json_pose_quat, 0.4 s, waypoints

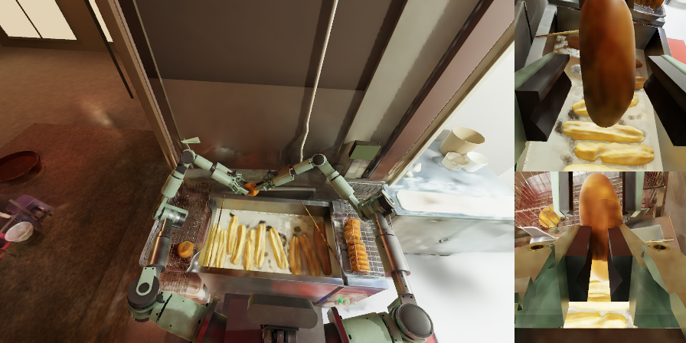R 562 87 512, -12 82 -56, 98 0 -21, 10. L 556 147 497, -11 -84 -54, -98 0 21, 47. Camera -71 62 1357, 66 3 -75, 8 -100 2
{"right": {"position": [0.562, 0.087, 0.512], "rotation": [0.390, -0.658, -0.589, -0.261], "gripper": 0.010}, "left": {"position": [0.556, 0.147, 0.497], "rotation": [0.397, 0.655, -0.584, 0.270], "gripper": 0.047}}

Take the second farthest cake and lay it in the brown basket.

{"right": {"gripper": 0.005}, "left": {"position": [0.556, 0.143, 0.495], "rotation": [0.397, 0.653, -0.585, 0.270], "gripper": 0.048}}
